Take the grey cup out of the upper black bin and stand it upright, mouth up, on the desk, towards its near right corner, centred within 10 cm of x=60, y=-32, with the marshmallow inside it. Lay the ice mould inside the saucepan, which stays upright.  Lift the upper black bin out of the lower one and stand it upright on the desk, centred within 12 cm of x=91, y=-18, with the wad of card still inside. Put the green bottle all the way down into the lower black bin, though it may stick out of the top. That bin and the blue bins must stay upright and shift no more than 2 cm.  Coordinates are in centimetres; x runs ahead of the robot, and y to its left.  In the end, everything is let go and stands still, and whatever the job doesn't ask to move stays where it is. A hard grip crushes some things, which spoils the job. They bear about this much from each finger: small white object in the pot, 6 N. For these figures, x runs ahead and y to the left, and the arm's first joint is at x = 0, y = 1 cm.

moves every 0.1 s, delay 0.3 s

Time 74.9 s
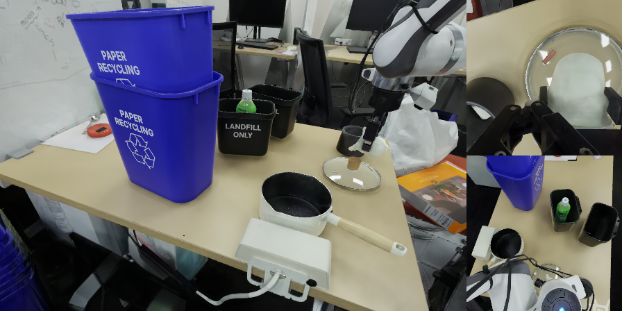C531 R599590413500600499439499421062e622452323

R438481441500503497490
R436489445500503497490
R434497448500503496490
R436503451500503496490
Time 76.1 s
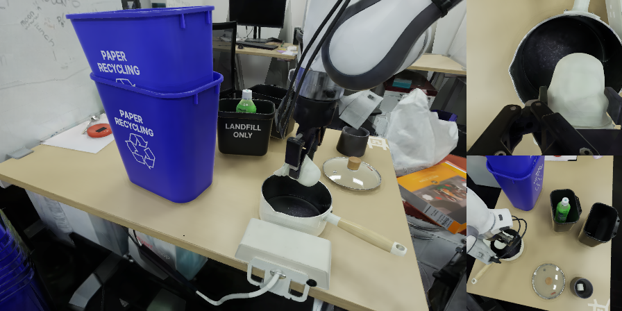C531 R540582369498600498438497422062e613447306

R501503505502502497490
R502503504502502497490
R502503504502502497490
R501503504501501497490
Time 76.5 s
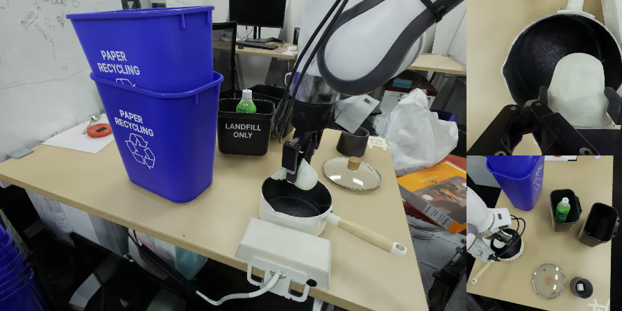C531 R539583368499600497438497422062e612448307

R501502503
R501501502
hold
hold
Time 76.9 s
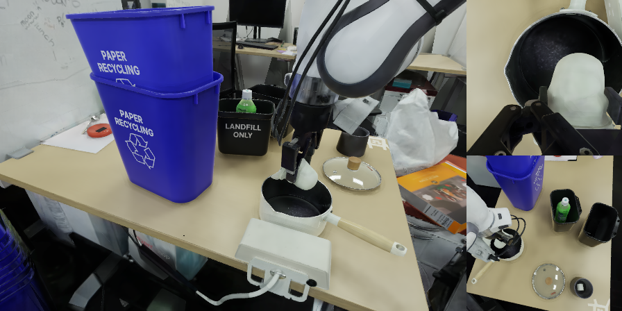C531 R539584369500600499437499423062e611448307

hold
hold
hold
hold
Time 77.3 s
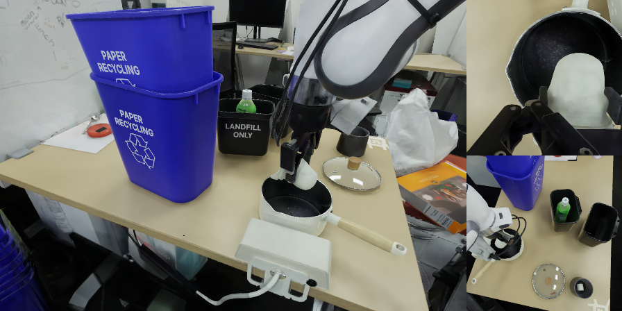C531 R539584370502600499437500423062e610448307

R501506498
R501514498
R502529498501500499490
R502542499501501498490
R499552500501500500490
